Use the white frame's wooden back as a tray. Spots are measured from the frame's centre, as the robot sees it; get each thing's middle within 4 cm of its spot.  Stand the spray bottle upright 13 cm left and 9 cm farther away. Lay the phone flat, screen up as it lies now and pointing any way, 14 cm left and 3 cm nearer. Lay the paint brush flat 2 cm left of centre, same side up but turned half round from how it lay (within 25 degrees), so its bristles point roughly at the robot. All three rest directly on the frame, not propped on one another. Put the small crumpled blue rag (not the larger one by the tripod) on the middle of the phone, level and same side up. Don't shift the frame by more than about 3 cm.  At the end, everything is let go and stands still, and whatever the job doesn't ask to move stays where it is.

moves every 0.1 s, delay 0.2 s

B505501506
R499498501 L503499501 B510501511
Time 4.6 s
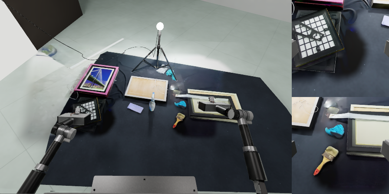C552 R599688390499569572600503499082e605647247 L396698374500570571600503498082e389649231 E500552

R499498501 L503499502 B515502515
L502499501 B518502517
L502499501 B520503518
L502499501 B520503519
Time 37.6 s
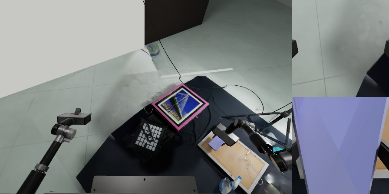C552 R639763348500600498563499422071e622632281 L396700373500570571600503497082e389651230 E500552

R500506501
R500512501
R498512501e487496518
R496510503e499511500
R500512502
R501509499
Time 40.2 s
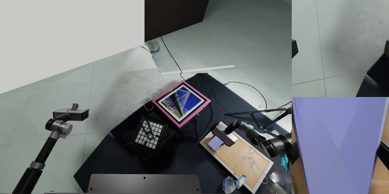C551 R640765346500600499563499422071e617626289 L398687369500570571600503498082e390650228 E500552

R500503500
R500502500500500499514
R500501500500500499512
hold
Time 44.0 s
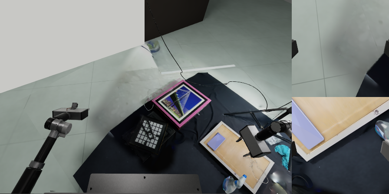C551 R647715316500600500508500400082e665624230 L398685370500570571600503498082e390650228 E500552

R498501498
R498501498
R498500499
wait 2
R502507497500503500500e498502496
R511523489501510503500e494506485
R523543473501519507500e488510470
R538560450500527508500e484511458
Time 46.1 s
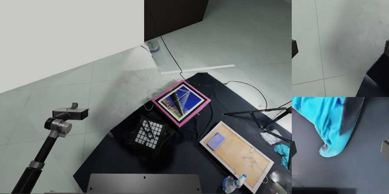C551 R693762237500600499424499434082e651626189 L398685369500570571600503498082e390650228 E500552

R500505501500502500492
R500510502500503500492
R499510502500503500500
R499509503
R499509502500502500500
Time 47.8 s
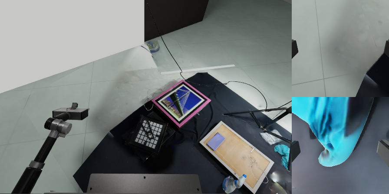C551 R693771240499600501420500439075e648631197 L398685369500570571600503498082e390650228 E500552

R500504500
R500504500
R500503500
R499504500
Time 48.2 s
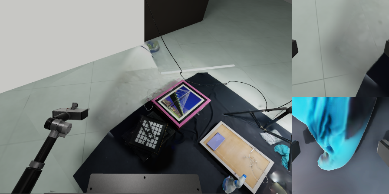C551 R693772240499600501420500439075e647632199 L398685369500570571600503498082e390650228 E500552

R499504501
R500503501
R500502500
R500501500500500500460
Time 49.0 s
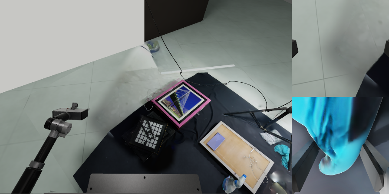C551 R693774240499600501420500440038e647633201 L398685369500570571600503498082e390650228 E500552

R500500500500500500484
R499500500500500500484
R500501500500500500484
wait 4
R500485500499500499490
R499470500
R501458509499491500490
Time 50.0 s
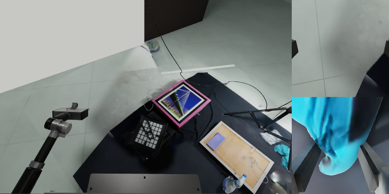C551 R693773240499600501420500440034e648632200 L398685369500570571600503498082e390650228 E500552

R503453521500483500490
R506460533500481499490
R506468542500481499490
R506469549500481500490
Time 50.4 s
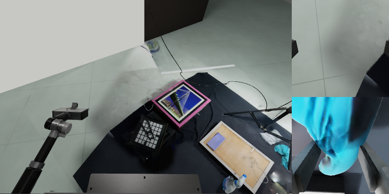C551 R693756247499600500431499428034e653624191 L398685369500570571600503498082e390650228 E500552

R506468551500481500490
R506468549501481500490
R506468550501481500490
R506469549500482499490
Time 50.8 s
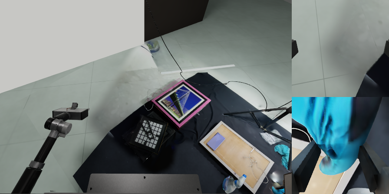C551 R694744263499600498451498413034e660622197 L398685369500570571600503498082e390650228 E500552

R505469551501481499490
R505468551501481500490
R505468551500482500490
R504481531501466500490
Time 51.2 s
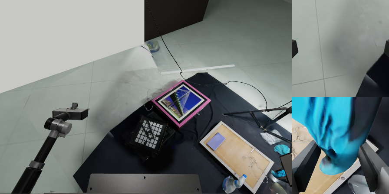C551 R696729286500600499482498402034e666620210 L398685370500570571600503498082e390650228 E500552

R501495511501451500490
R501500499499472500490
R501500499500495500490
hold
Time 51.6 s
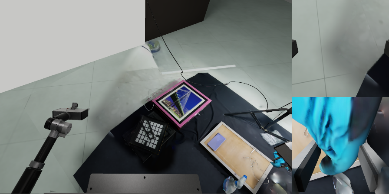C551 R697723297500600499533499406034e669618218 L398685370500570571600503498082e390650228 E500552

hold
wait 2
R495508504500499500490e495506505
R480528516500495500490e482521519
R457550532500491501490e464536536
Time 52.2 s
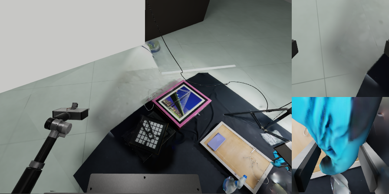C551 R697723297500600499535499406034e668620220 L398685370500570571600503498082e390650229 E500552

R431562549500486502490e448542553
R407561564500480503490e436540565
R393550571500476502490e430530570
R392534570501475501490e432518566
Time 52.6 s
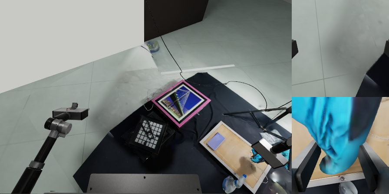C551 R678745311500600498551498414034e652632235 L398685370500570571600503498082e390650228 E500552

R408519558502478500490e444507552
R441508536501486500490e465502532
R477502514500494501490e486500514
R496499504
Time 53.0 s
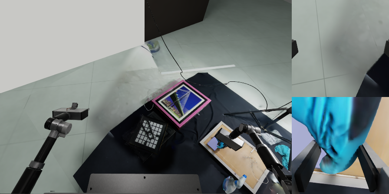C551 R638758337501600499576499435034e628639258 L398685369499570571600503498082e390650228 E500552

hold
hold
hold
R499505500
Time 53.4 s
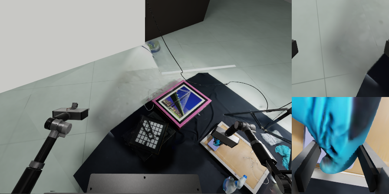C551 R635757340500600500578500438034e625639262 L398685370500570571600503498082e390650229 E500552

R499509500500501499490
R500509501
R499510500
R499507500
R499503501
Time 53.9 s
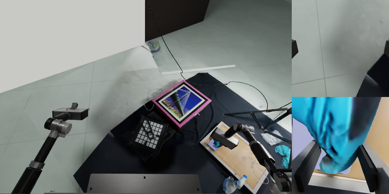C551 R636761339501600499578499437034e624639264 L398685370500570571600503498082e390650229 E500552

R500501501500500500528
R500500500500500500528
R500500500500500500510
hold
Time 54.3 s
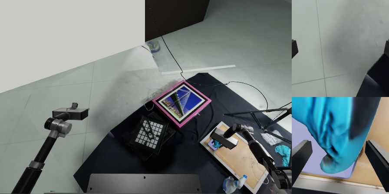C551 R636762339501600499577499437056e623638265 L398685370500570571600503498082e390650229 E500552

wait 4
R500483500
R500465500
R509456491501508500520
R517452484501516500520
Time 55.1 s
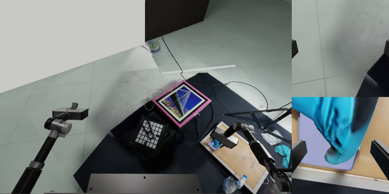C551 R635757339501600499578499437061e625639261 L398685370500570571600503498082e390650229 E500552

R526459475501518499505
R533468467501518499500
R533470466501518500500
R535470463500519500500
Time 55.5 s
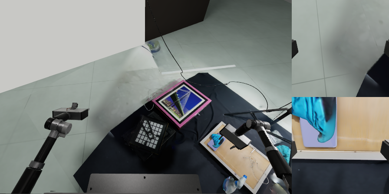C551 R642738331500600500561500421081e635641245 L398685370500570571600503498082e390650229 E500552

R535469463500519499500
R534470463500518499500
R533471463500513500500
R535470463500508500500
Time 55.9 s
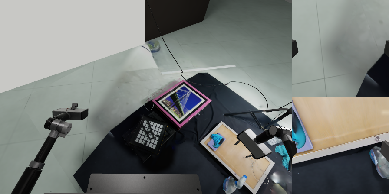C551 R656726316500600500536500407081e644638228 L398685370500570571600503498082e390650228 E500552

R535469463499504499500
R535469463
R535469464
R534470463
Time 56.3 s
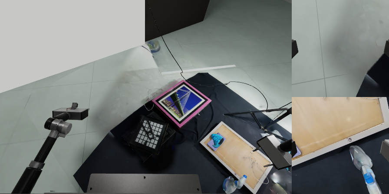C551 R670712300500600499525499403081e653632214 L398685370500570571600503498082e390650229 E500552

R521484477
R506496493
hold
hold
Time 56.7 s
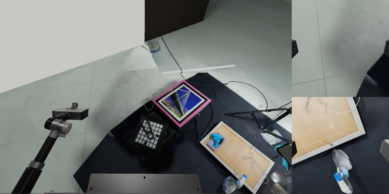C551 R681703288501600499525499403081e660624203 L398685370500570571600503498082e390650229 E500552

hold
R499506498501500501500e496503497
R494522492503499503500e485509490
R488544481505498504500e469517480
R484561466505499505500e455521472
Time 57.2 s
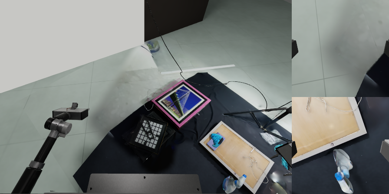C551 R680705289500600501526501404081e657625201 L398685369500570571600503498082e390650228 E500552

R479574445504500504500e443521465
R475580424503501502500e434517459
R469580402500502501500e428510456
R465574387497503499500e428502458
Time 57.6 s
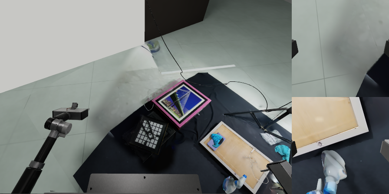C551 R674731273495599509529510405081e638632190 L398685369500570571600503498082e390650228 E500552

R461562380494503498500e432495462
R461546386493502498500e441491469
R466530408494502498500e455490477
R474516444495501500500e473493487
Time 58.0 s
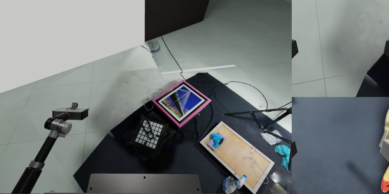C551 R661760227498600505527505404081e610633173 L398685369500570571600503498082e390650228 E500552

R489506477e489498496
R499501496
hold
hold
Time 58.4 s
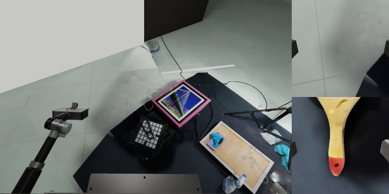C551 R653766205499600498526499403081e599631168 L398685369500570571600503498082e390650228 E500552

hold
R500503501500501500466
R500506501500501500466
R501507501500500500489
R501507501
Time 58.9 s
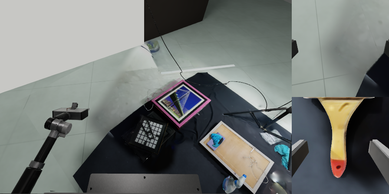C551 R653767206499600499526499403054e599631168 L398685369500570571600503498082e390650228 E500552

R501505501
R500505501
R501505501
R501504501
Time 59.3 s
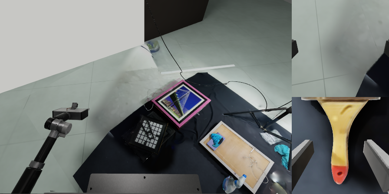C551 R654769206500600499526499403048e600632170 L398685369500570571600503498082e390650228 E500552

R501503500
R500504500
R500503501501501500500
R500503501
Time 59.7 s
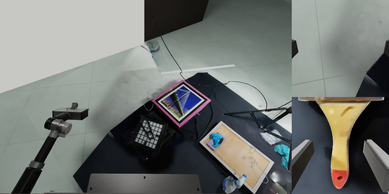C551 R654771207500600499526499403048e601633171 L398685369500570571600503498082e390650228 E500552

R501503499
R501504500
R500504500
R500503501
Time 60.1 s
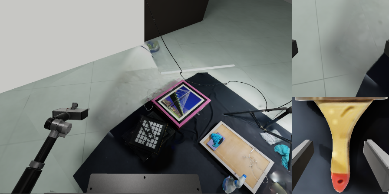C551 R654772207499600500525500403048e601633172 L398685369500570571600503498082e390650228 E500552

R500503500
R500503500
R500502500
R500501501500500500460
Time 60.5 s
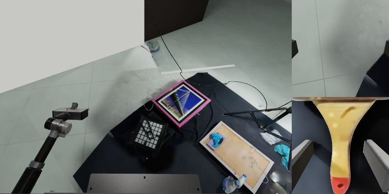C551 R654774207499600500525500403048e601634173 L398685369500570571600503498082e390650228 E500552

R500501500500500500460
R501500500500500500479
R501500500500500500484
R500500500500500500484
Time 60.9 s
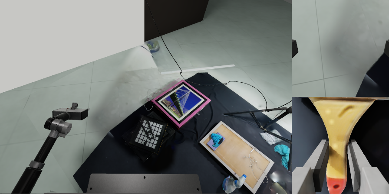C551 R654774207499600500525500403017e602634173 L398685369500570571600503498082e390650228 E500552

R500500500500500500484
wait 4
R500485500
R500471500499499499490
R502459510499491499490
R503452522500483500490
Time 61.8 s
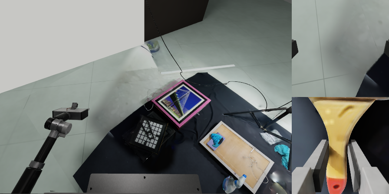C551 R654770208499600500525500403017e601633171 L398685369500570571600503498082e390650228 E500552

R506458535500481499490
R507467545500481499490
R506470547500481500490
R508469549500480500490
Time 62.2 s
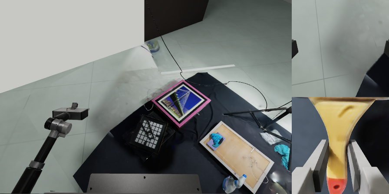C551 R655752217500600498546498411017e603628165 L398685369500570571600503498082e390650228 E500552

R508469549501481500490
R509469550501481499490
R508469550500481499490
R508468550500481500490
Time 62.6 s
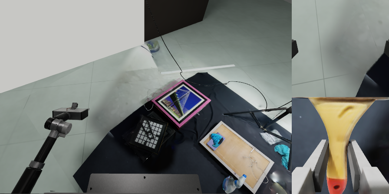C551 R658739238500600498570499428017e614630169 L398685369500570571600503498082e390650228 E500552

R508469549501481500490
R508469550501480499490
R508469549500481499490
R508468550501481500490
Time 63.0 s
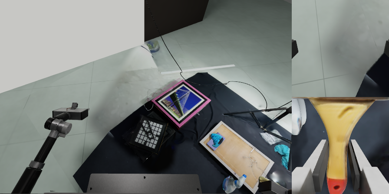C551 R661726258500600498587499451017e628632179 L398685369500570571600503498082e390650228 E500552

R508468550501481500490
R508469549500481499490
R506482530501490499490
R503494510
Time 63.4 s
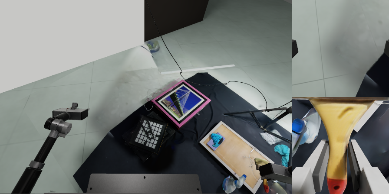C551 R663713279501600498598499479017e640633192 L398685369500570571600503498082e390650228 E500552

hold
hold
hold
hold
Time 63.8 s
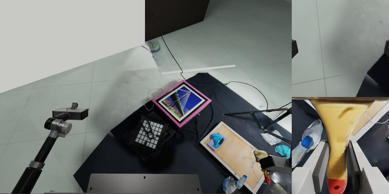C551 R664709285502600500599498485017e644633198 L398685369500570571600503498082e390650228 E500552

R500501501e500500501
R501503502500498500490e500501503
R502505504500496500490e500502505
R503507506500494501490e499503507
R504509509501492501490e499504509
R505512511501491500490e499504511
R505514512500489500490e499505513
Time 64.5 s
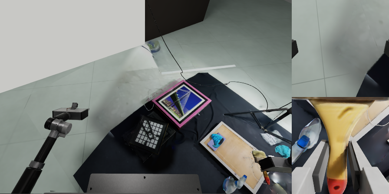C551 R665711286501600500600499492017e644634200 L398685370500570571600503498082e390650228 E500552

R505515514501488501490e498505515
R506516515501487501490e498505516
R506518515501485500490e498505518
R505519518501484500490e498505520
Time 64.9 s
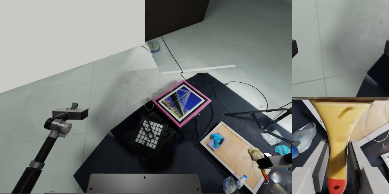C551 R668718291500600501600500509017e643636205 L398685370500570571600503498082e390650228 E500552

R505520517500483501490e498505521
R506520519501481500490e497505523
R505521519501481500490e497505522
R503522518501481500490e497504523
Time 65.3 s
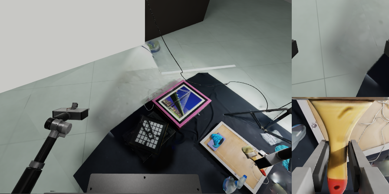C551 R671726298500600502594500535017e642638214 L398685370500570571600503498082e390650228 E500552

R503521520501479500490e497503525
R503521519500478500490e497502526
R503521518500479500490e497502526
R501520519501478500490e497501525
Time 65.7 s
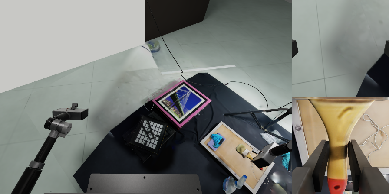C551 R673735306499600502578499563017e641639223 L398685370500570571600503498082e390650228 E500552

R500519518501478500490e497500525
R500518517500478499490e497499525
R499517516500478499490e497499525
R499515516500478500490e497498524
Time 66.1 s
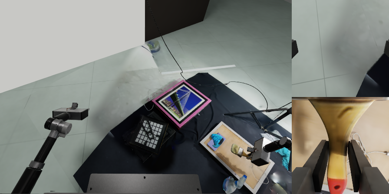C551 R674744313499600503552498585017e640640234 L398685370500570571600503498082e390650228 E500552

R499515515500478499490e497497524
R498514515500478499490e497497523
R497513513500479500490e497496523
R497511513500480500490e498496522
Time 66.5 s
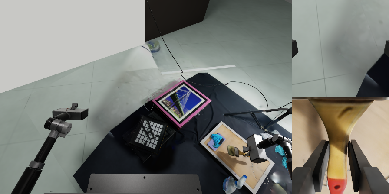C551 R674751320500600502520498598017e639639245 L398685370500570571600503498082e390650229 E500552

R497510511500481499490e498495520
R497508511500482499490e498495518
R497508509499483499490e498495518
R498507507499485499490e498495517
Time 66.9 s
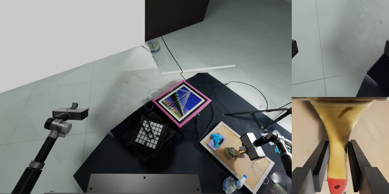C551 R673756325500600502489498599017e638637253 L398685370500570571600503498082e390650229 E500552

R497505508500487500490e498496514
R497504506500488500490e498496512
R498503505500490500490e499496510
R498502504500493500490e499497509
